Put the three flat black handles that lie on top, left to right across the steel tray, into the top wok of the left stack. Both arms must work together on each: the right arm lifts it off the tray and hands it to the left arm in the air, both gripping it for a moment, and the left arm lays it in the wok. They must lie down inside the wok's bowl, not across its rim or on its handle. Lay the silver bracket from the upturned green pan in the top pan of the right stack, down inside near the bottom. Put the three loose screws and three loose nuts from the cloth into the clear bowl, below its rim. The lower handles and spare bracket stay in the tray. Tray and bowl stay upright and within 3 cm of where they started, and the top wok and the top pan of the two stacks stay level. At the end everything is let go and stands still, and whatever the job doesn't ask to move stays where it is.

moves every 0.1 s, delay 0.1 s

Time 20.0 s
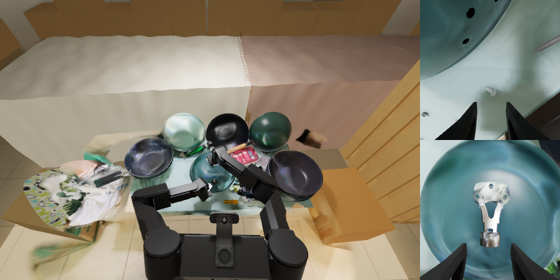C551 R503761413482596521591507542046e571714352 L487786365501600499562499422030e414720341

R505508502 L501505500
R506506504 L503508497
R505506502 L502508497e505491508
R503508501 L502508498e506488509
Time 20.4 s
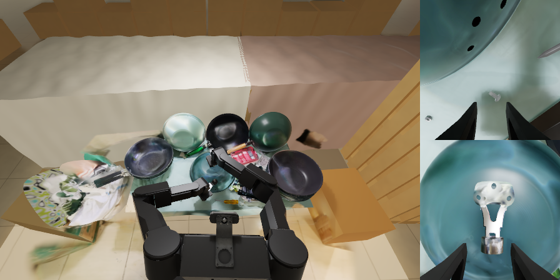C551 R503764413483596522591506542046e570712353 L488788365501600500562499422030e416718344

R503511500e500497501 L499505502
R502511498e500496501 L502504502
R505508501 L501506498
R504505503 L501506498e504495505
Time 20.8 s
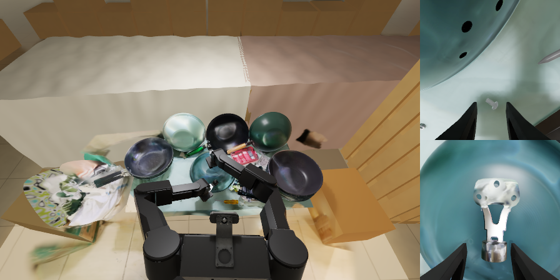C551 R503767413483596521590506542046e570712353 L489790366500600500562500422030e418715346

R504506502 L500506497e504493505
R502505500 L499503500
R502504499
R501504498 L500503499
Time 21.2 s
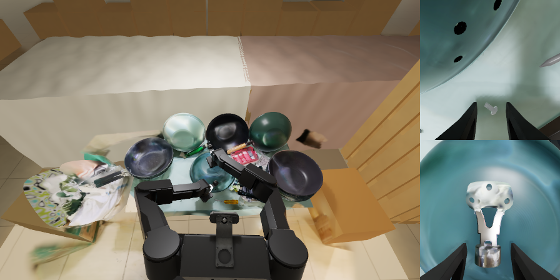C551 R504768414484596522591506541046e570712353 L489791366500600500562500422030e419714347

R501504498 L500503498
R501503498e500495502 L500504498e502495504
R501503498e500494502 L500504498e503494504
R505500502 L499504498
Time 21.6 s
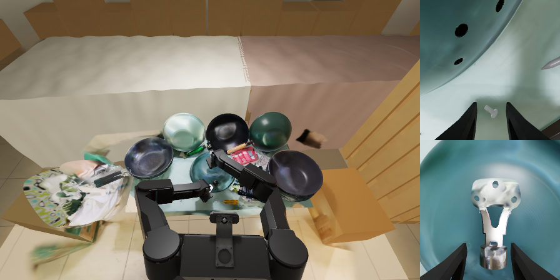C551 R503769413483596520590507542046e569711353 L489792366501600500562500422030e420713348

R502498502 L500504497
R500500500 L500500500
R500500500
hold
